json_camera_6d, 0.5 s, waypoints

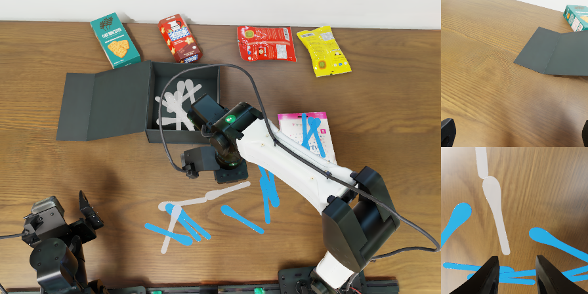R 11 52 855, -7 36 93, -18 -92 34, 28. L -331 121 774, -37 -68 64, 91 -39 12, 90. Camera 924, 7 -34 -94
{"right": {"position": [0.011, 0.052, 0.855], "rotation": [-0.980, 0.147, -0.132, -0.184, -0.923, 0.339], "gripper": 0.028}, "left": {"position": [-0.331, 0.121, 0.774], "rotation": [-0.163, -0.627, -0.762, 0.915, -0.385, 0.122], "gripper": 0.090}}

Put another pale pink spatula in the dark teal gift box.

{"right": {"position": [0.024, 0.091, 0.888], "rotation": [-0.944, 0.288, -0.162, -0.326, -0.889, 0.322], "gripper": 0.028}, "left": {"position": [-0.331, 0.121, 0.773], "rotation": [-0.162, -0.627, -0.762, 0.915, -0.385, 0.122], "gripper": 0.090}}
